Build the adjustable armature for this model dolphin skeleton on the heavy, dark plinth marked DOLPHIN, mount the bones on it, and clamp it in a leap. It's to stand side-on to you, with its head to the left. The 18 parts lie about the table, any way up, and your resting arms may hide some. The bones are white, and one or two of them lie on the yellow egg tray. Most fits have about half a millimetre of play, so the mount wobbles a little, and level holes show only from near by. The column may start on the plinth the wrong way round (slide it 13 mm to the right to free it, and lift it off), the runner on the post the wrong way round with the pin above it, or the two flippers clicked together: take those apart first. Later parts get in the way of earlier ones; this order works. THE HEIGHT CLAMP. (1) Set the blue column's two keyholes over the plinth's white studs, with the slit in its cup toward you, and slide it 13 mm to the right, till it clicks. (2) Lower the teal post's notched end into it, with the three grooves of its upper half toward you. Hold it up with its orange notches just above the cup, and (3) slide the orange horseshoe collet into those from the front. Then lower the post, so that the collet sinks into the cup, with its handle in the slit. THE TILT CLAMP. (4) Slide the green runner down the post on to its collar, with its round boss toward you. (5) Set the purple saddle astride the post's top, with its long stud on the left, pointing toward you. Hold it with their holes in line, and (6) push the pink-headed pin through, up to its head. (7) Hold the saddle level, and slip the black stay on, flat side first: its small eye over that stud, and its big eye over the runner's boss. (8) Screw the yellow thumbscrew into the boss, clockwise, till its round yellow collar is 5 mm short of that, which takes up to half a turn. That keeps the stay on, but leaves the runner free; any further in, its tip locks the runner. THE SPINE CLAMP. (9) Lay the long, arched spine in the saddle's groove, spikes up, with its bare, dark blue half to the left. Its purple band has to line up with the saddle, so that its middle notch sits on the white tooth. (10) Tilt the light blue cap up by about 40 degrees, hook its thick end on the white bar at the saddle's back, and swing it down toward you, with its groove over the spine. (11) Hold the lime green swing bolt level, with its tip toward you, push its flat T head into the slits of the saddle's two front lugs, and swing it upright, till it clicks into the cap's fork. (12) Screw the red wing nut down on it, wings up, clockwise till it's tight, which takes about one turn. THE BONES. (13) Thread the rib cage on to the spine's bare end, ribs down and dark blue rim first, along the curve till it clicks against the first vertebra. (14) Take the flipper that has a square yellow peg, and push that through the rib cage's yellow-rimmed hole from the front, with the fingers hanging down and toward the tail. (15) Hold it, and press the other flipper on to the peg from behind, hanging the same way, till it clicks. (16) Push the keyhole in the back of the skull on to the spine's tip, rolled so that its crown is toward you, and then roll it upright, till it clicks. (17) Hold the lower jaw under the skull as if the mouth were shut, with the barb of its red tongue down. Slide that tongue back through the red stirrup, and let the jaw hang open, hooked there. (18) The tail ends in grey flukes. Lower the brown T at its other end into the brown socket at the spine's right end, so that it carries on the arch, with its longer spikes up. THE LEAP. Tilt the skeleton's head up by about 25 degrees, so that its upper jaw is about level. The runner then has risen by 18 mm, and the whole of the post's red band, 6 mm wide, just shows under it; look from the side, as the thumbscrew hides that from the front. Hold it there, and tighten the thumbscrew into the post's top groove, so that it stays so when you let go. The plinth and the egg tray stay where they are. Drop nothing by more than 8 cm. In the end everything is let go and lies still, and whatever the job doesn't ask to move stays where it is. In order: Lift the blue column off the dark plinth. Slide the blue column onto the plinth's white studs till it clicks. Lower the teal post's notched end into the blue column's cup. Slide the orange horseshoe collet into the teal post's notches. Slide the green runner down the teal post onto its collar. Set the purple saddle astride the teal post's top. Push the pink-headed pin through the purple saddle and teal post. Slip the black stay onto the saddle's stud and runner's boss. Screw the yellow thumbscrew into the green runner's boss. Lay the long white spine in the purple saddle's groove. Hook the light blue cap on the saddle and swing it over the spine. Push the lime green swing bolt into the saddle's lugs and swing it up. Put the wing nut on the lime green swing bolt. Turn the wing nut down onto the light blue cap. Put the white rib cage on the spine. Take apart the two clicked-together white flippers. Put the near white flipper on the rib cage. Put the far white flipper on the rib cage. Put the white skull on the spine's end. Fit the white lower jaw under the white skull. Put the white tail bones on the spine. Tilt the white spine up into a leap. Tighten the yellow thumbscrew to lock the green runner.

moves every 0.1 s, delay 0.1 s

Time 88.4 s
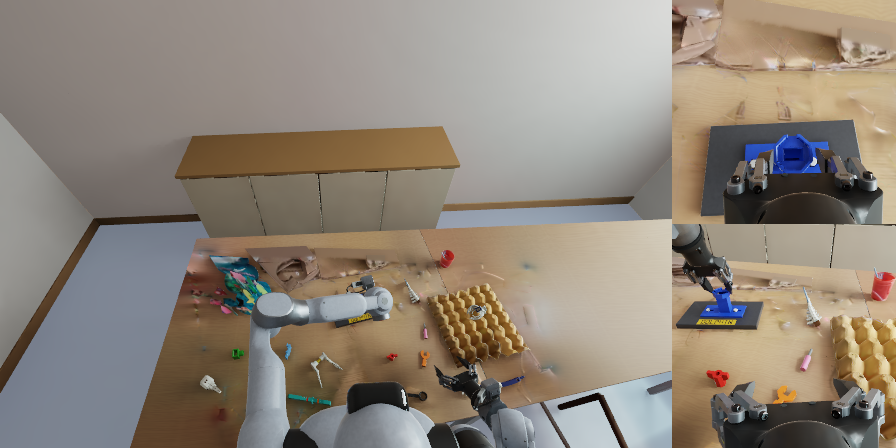C549 R586793341475558578596502529090e594747195 L517807409485586549597504523043e448712346

L500501500500500500460
L500501499500500500460
L500501499500500500460
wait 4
L499500500499499500490
L499499500
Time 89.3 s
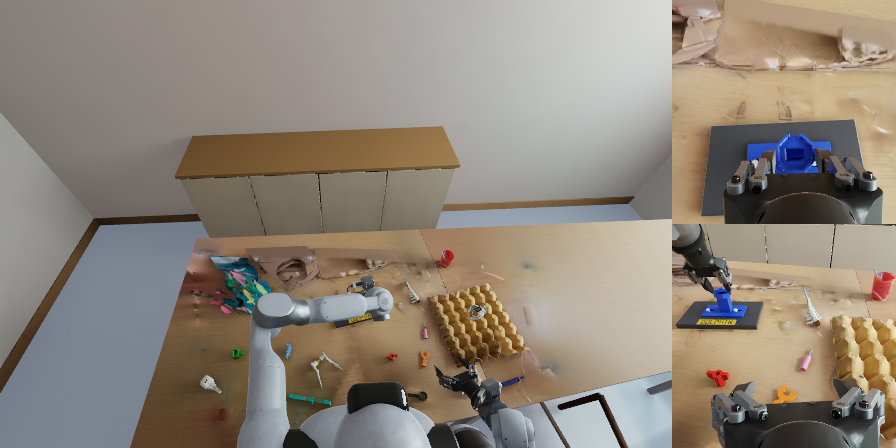C549 R586793341475558578596502529090e594747195 L517807409485586549597504523043e448712347

L499498500
L499497500
L499497501
L500497501
L500497501
L500497501
L500497502
L500497502
L500497502
L500498502
L500499503
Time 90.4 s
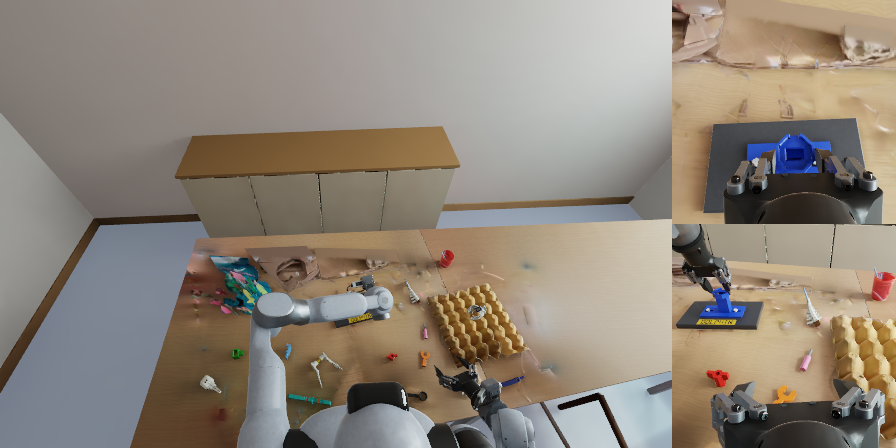C549 R586793341475558578596502529090e594747195 L517807409484586548597504523043e448712347

L500500504
L500500503
L500499501
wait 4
L500489501
L500477500
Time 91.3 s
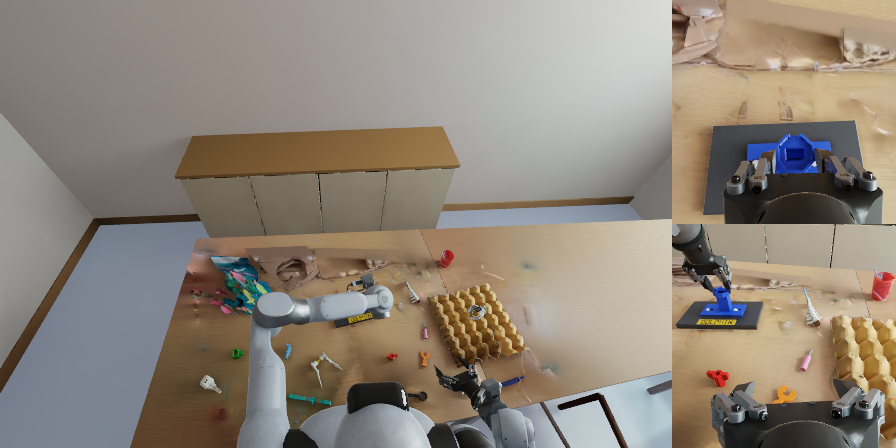C549 R586793341475558578596502529090e595747195 L517805409484586548597504523043e448711347

Re511490499 L500474497500503500490
Re514487498 L500480492500507500490
R486500503500492501460 L497488484500512499490
R473497509501484502460 L497492480501517499490
R470495512502481502466 L495496476502519500490
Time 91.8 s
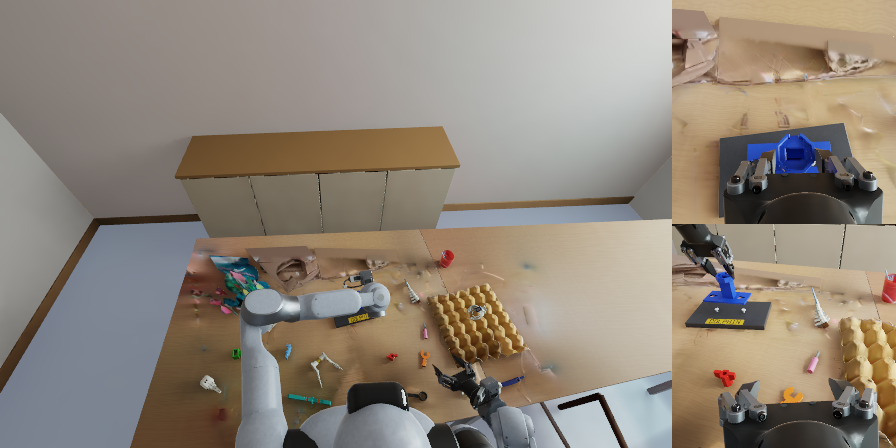C549 R582792341469558576593502537070e601744198 L517795408491585552599503511043e440705345

R470495511502481502485e547493529 L496497475501520500490
R469496511502481502495e547492534 L495497474501520499490
R469497511502481502500 L495495476502519499490
R470497512502482502500 L495497474501519500490
R470496512501482502500 L495497474501519500490
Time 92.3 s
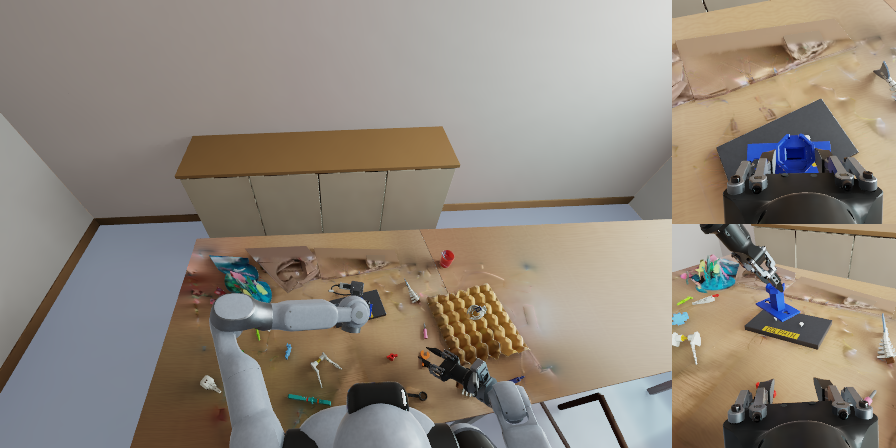C549 R567790346442554562574503567046e622744214 L515791398512583555597502476043e423700339

R469496511501481502500 L494496476501519500490e467501481
R470496512502481502500 L494497475501519500490e468502479
R470497512502482502500 L496497475501518498490
R470497512501482502500 L495497474501518499490
R470496511501482502500e520494560 L494496476501518500490
